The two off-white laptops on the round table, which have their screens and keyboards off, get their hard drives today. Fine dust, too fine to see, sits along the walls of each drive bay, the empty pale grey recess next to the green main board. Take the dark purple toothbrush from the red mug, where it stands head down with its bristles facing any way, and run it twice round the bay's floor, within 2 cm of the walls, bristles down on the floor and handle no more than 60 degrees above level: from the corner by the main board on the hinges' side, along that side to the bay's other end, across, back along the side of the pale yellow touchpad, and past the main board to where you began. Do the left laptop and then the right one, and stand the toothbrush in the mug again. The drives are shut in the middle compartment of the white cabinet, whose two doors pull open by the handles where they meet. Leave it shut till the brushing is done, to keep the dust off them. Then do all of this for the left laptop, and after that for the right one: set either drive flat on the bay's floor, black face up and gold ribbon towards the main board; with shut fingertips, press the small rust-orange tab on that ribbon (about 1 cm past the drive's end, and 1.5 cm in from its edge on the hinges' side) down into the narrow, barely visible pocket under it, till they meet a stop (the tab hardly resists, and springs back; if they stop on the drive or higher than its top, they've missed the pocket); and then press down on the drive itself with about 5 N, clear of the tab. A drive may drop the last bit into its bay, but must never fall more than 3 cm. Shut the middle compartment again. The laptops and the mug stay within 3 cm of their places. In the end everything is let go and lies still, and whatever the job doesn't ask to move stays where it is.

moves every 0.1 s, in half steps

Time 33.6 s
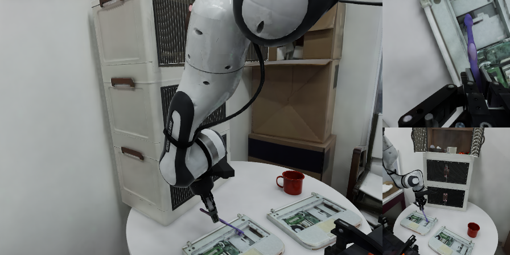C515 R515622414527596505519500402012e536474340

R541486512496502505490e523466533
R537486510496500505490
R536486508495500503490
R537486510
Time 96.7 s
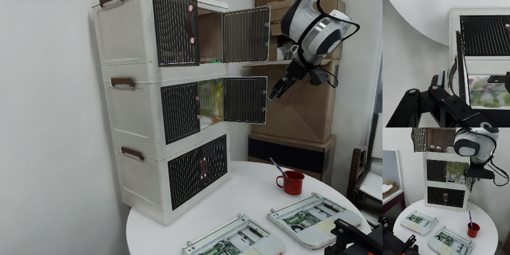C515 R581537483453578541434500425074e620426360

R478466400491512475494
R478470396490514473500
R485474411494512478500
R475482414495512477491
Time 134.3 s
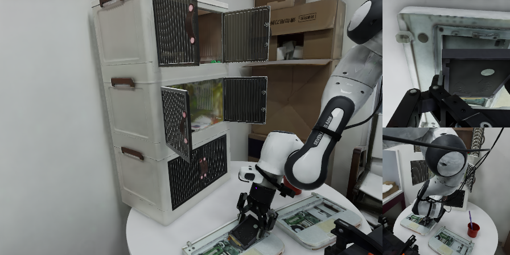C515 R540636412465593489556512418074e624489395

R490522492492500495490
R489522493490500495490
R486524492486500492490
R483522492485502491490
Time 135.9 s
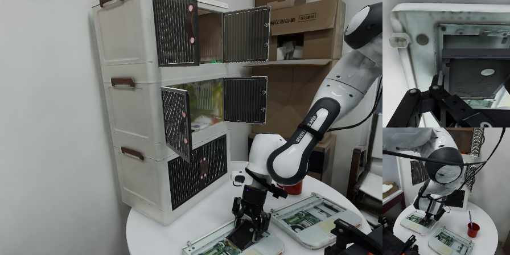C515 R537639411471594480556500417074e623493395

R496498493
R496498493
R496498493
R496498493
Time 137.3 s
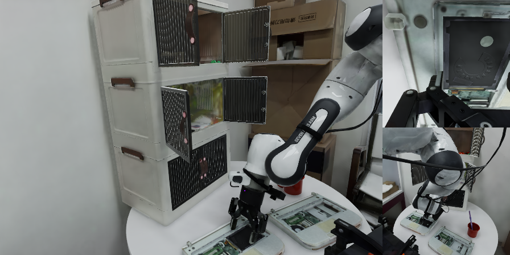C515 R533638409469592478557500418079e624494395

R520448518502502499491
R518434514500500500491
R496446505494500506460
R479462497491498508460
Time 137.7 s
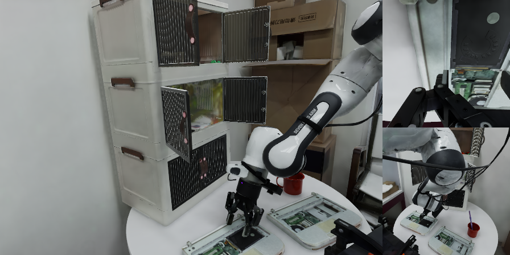C515 R529630409464590476556501417061e626493394

R469482491489498512460
R474498492490498511460
R478514495492500510460
R486526504494502509464e499538498
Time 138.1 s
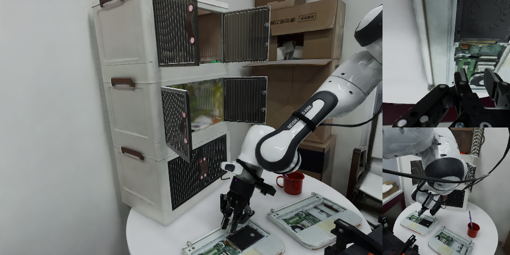C515 R521627405458586471557500418022e628496394

R492532510494502506473
R495532515496502505483
R503532520498500501493
R511534521
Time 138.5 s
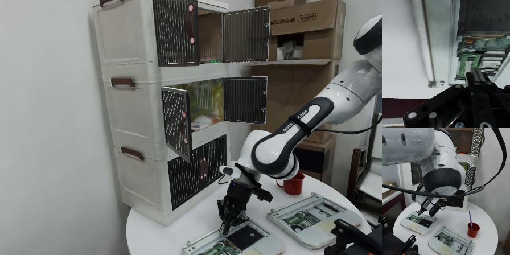C515 R518630403453582468557500418000e627501394

R519536523e480506503
R522538524504500495500e477500505
R524538523505500492500
R525538525506500491500
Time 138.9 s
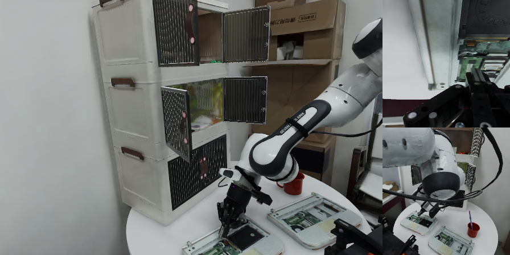C515 R517632403452581466557499417000e627503394

R525534525506500491500
R523528526507500493500
R526526526507500493500
R526524526507500493500
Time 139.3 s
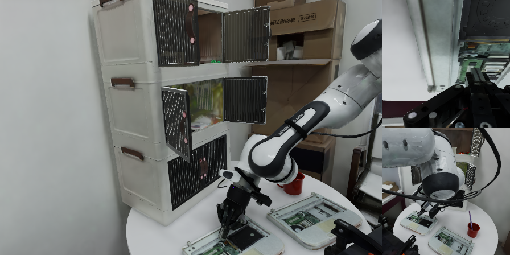C515 R517633403453581466557499418000e626503394

R526524526507500493500
R521520522507500493500
R514512515506500494500
R508504509
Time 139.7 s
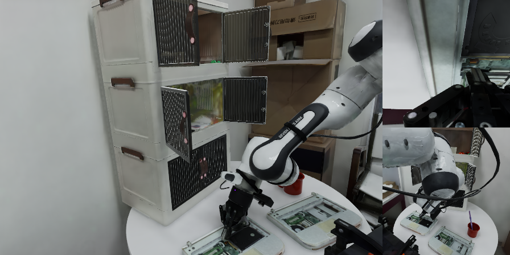C515 R519636406454583469556500417000e625503394

R505496504
R506494501
R506494499
R507496496
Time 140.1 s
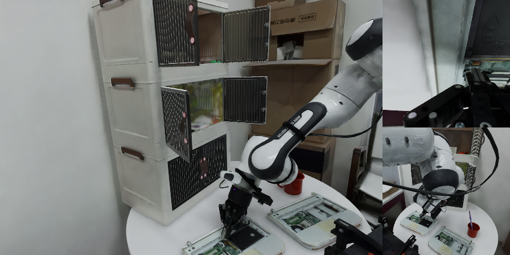C515 R520636407455584470557501418000e624502394

R505496492
R502496492
R500496493
R500498496
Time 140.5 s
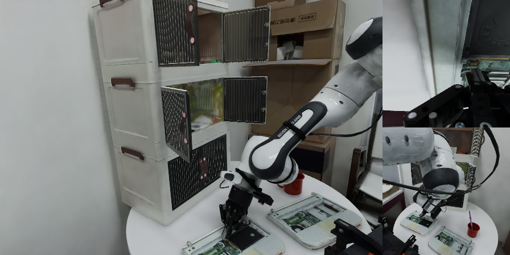C515 R520636406456584469557500418000e624502394

hold
hold
hold
hold
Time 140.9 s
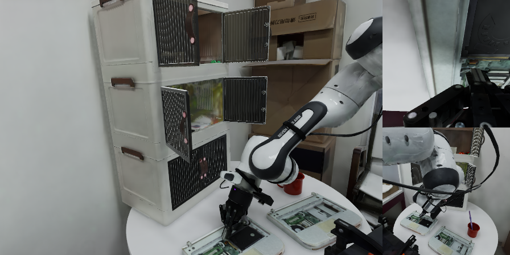C515 R520636406456584469557499418000e624501394

R526480515506500491500
R549460531513500483500
R574464544520500471500
R588472551526498465500
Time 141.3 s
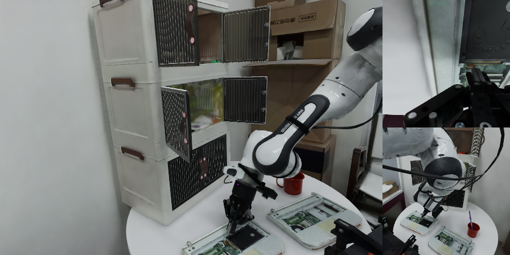C515 R526633410461588473555499416000e623495395

R583484547525496464500
R581492547526494463500
R580498545526494463500
R573500542524494466500
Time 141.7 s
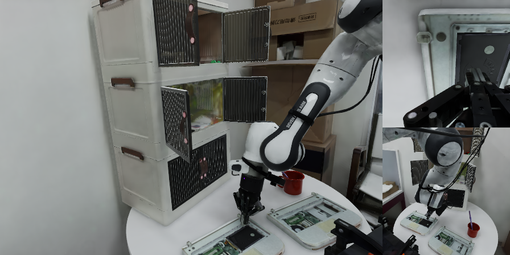C515 R539632418477596484555499416000e616482395

R576502542526496465500
R578502546526496465500e419444487
R573502542525496468500
R551516529517494475500
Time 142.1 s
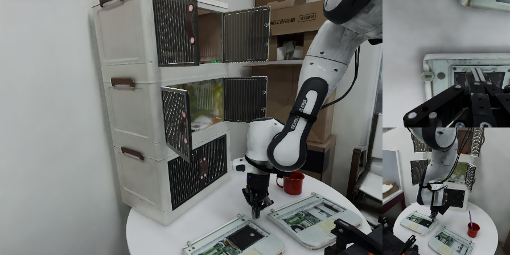C515 R551632425493600495554500416000e607474394

R531528516513494483500
R513540502506494491500
R502548496504494495500
R491544494502494499500
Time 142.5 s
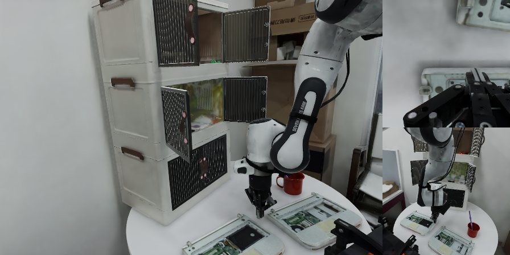C515 R554633426498600498554499416000e601473393

R482540490
R475536487
R473534486
R473534486
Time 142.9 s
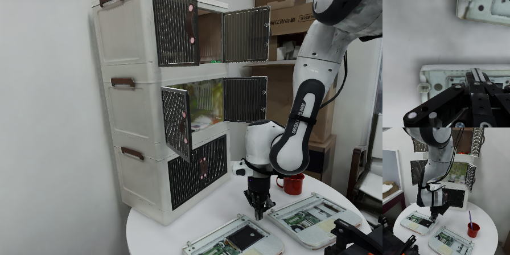C515 R552634425498600498555499416000e600473393

R473534486
R479532489
R479532489
R479532489
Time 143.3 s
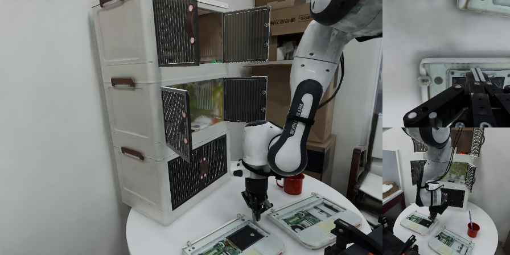C515 R550634424498600498555499416000e598473392

R482532490
R486534492
R489534493
R491532496
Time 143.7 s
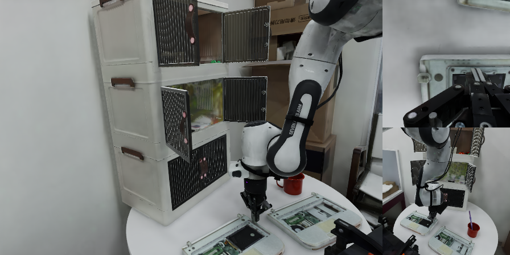C515 R549634423498600498555499416000e598474392

R491532496
R491532496
R492530495
R493522497
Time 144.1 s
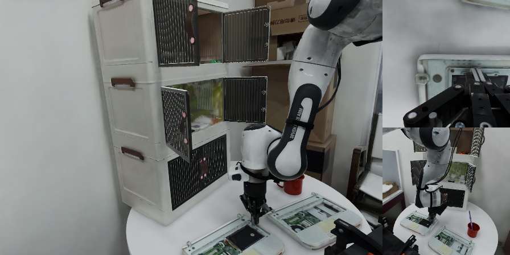C515 R549637422498600498556500417000e597476393

R496512500
R498502504
R500496504
R501494502
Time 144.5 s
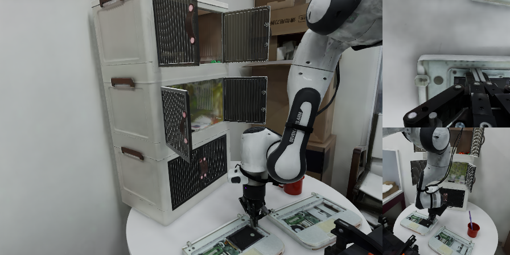C515 R548639423498600499557500418000e597478393

R502494499
R501494497
R502494496
R502494496
R502494496
R502494496
R502494496
R507476500
R512460504
R501446497494500506500
R487438487489500512500
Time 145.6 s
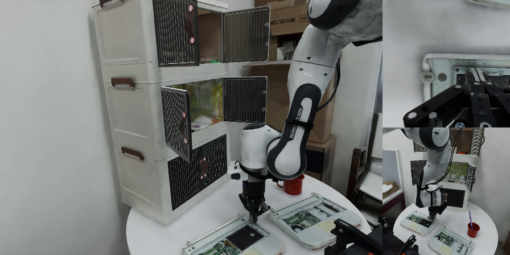C515 R547635424497600500557501418000e598475393

R461448468479502523500
R443462453471500530500
R451478455474500526500
R440492452472498531500
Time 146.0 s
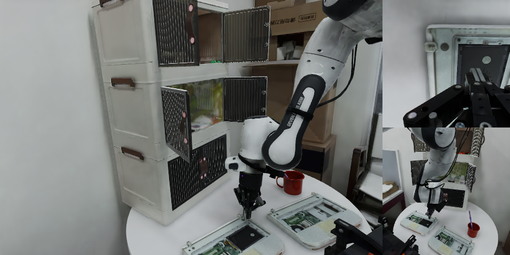C515 R540628419486599491556501417000e607474393

R429502450470498535500
R434506458474498530500
R430508459474500535500
R430508466474500535500
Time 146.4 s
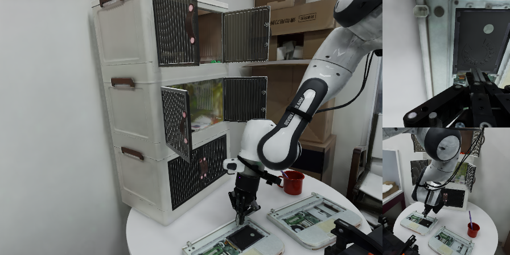C515 R532628412473594481556499417000e615481395

R433508471476500534500
R439514481480500532500
R448518488483500529500
R454520493484500527500
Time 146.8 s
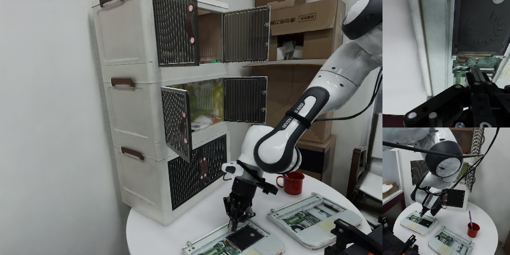C515 R525630406462589474557499418000e620489395

R461516498485500521500
R471516506489502516500e517554497
R479516511491502512500e508540497
R483516515495500510500
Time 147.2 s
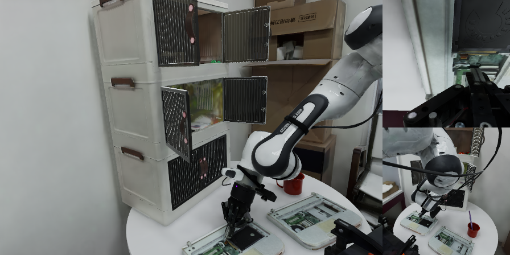C515 R522633405458586470556499417000e622495395

R486518516496500509500
R486520516497500507500
R488520515497500507500
R490516514497500507500
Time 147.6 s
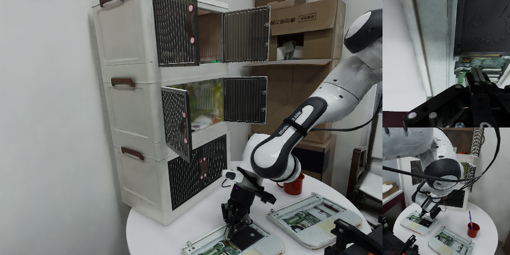C515 R522634405457585470556499417000e622497395

R490512514
R492508514
R492506514
R492506514
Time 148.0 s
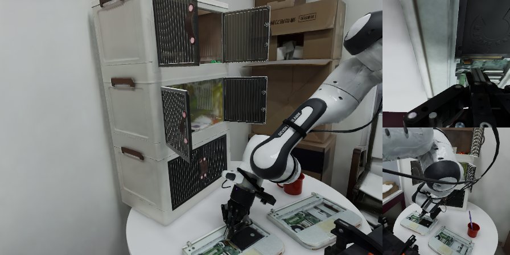C515 R521635406456585470556499417000e622499395

R493506511
R491502505
R492500503e496502500
R494498499
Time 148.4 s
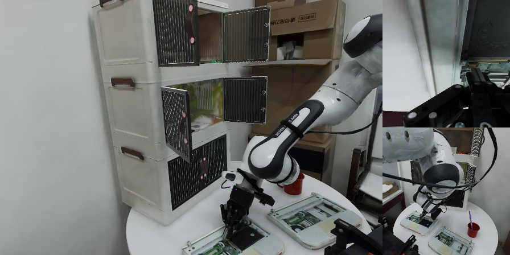C515 R521636407455584469556500417000e622500395

hold
hold
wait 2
R526480515507500489500
R551460529515500479500
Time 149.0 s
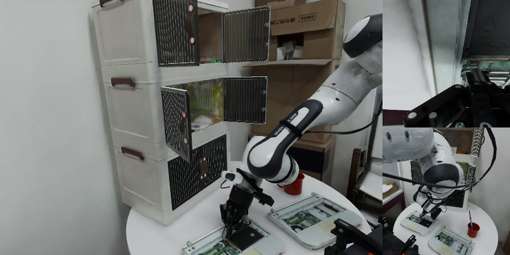C515 R520636407455584469556500417000e621499395

R577462544520500468500
R598466552527500460500
R595474547527500460500
R598480545530500460500
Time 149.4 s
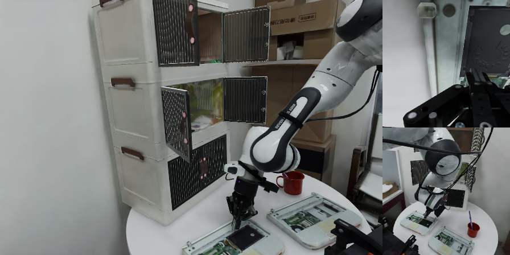C515 R531633415469592477557499418000e615487395

R598484545530502460500
R592488539528502466500
R595486543528502466500
R595486543528502466500
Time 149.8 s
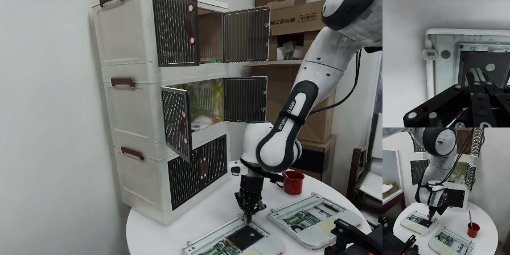C515 R543634422486598488557498418000e606478394

R588486540525502468500
R568498526520502476500
R546512514515502486500
R527522502510504494500
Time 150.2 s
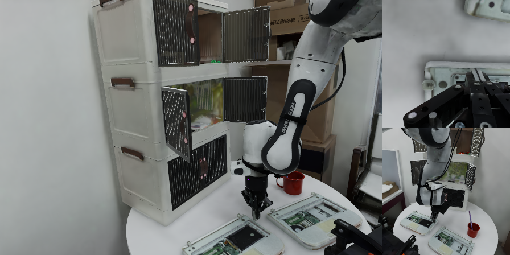C515 R551634427498600496558498418000e597474392

R517528497508504497500
R506524494504504500500
R497520492
R492516491
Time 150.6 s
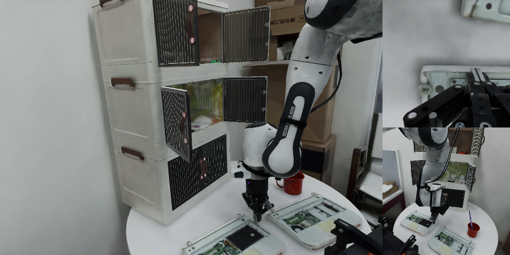C515 R552636426500600497557498418000e595475392

R491512489
R495512491
R494510490
R494512490
